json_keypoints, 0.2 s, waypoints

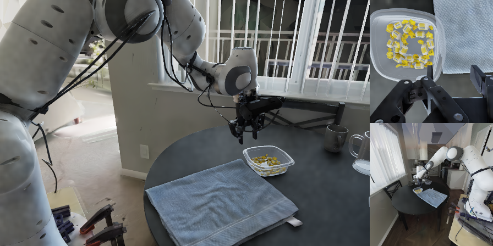R 732 50 152, 17 -5 -98, -95 27 -18, 53. Camera 62 -502 602, 51 75 -42, 82 -57 0
{"arm": {"points": [711.1, 55.8, 270.1, 766.4, 39.7, 158.7, 697.4, 59.4, 145.5]}}

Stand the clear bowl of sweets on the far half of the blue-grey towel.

{"arm": {"points": [720.1, 53.2, 263.0, 777.6, 38.1, 152.4, 707.9, 57.0, 138.1]}}
